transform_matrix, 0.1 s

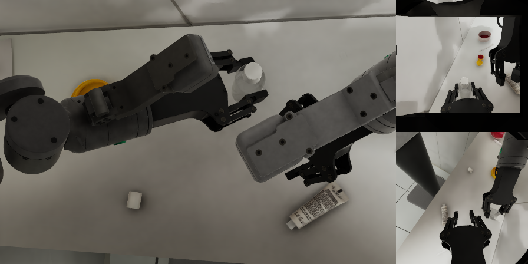R 274 -113 90, -19 62 -76, 84 50 20, 33. L 365 -65 71, 40 -72 -58, -90 -41 -11, 35. Camera 160 -194 701, 21 28 -94, 7 -96 -27
right matrix: -0.500 0.845 -0.191 0.274 0.605 0.499 0.621 -0.113 0.619 0.195 -0.760 0.090; gripper: 0.033
left matrix: 0.159 -0.904 0.396 0.365 -0.564 -0.412 -0.715 -0.065 0.810 -0.110 -0.576 0.071; gripper: 0.035

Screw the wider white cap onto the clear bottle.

right matrix: -0.478 0.845 -0.240 0.269 0.583 0.509 0.633 -0.124 0.658 0.163 -0.736 0.076; gripper: 0.035
left matrix: 0.208 -0.834 0.511 0.372 -0.485 -0.542 -0.686 -0.059 0.849 -0.106 -0.517 0.071; gripper: 0.000
